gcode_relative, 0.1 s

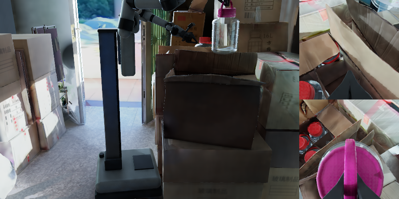R 615 -197 1366, 50 40 -77, 61 -79 -1, 11. L 540 115 1104, 65 -64 -41, -70 -71 0, 0. Base. Camera -61 -1779 1370, 13 93 -34, 99 -13 0

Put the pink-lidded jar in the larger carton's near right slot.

T1 G91 G1 X0.3 Y0.2 Z0.3 A0.0 B-0.1 C0.1 S0.0
